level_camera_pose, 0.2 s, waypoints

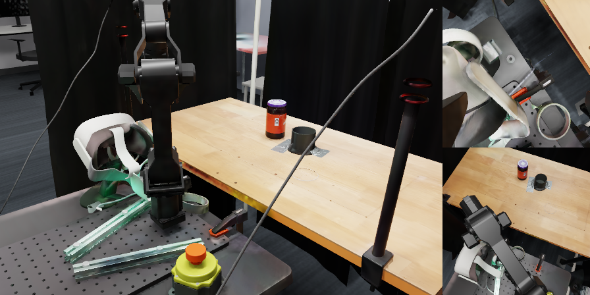R -161 298 996, -4 97 23, 99 1 11, 86. Camera 547, 0 40 92, 100 0 0
R460575499496597523599501511086

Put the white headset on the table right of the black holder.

R450574491488595528596503529086
